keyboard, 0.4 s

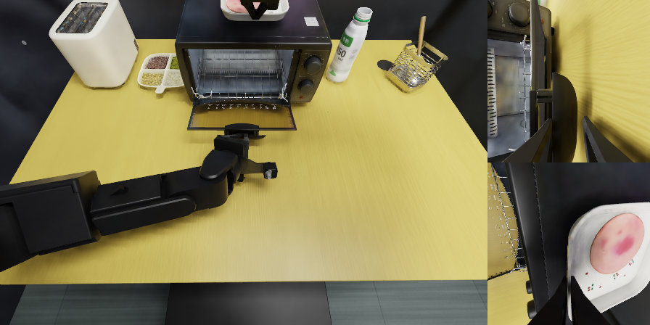R 27 233 491, -1 91 42, -1 -42 91, 4. L 3 434 312, 34 37 86, 0 92 -39, 31. Base. Camera 470, 1 87 50, 100 -1 0

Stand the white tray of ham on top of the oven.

R> a1 f7 s1 x4 L> x1
